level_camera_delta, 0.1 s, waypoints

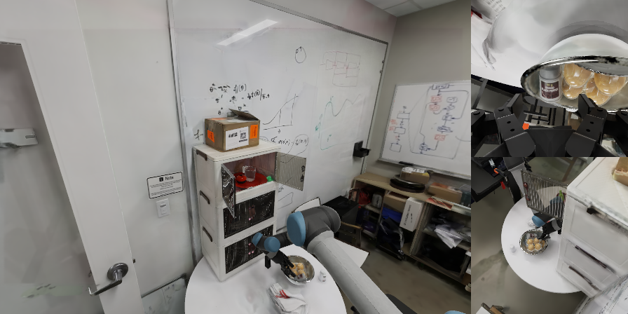R 333 999 867, 74 64 -21, 14 15 98, 70. Camera 1107, 0 31 95, 100 1 0

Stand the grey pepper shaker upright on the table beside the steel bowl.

R504502500500499503471
